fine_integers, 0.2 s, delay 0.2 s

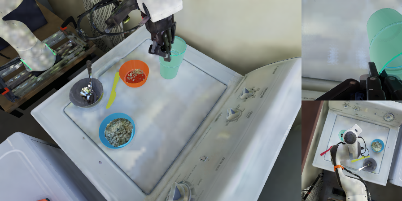R 683 245 177, 24 10 -97, -24 97 4, 4. Camera 868 -42 544, -30 34 -89, 75 66 -1
68298,24514,17717,-3463,28646,974,439

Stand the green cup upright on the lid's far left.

73173,26065,16584,1457,28601,149,0
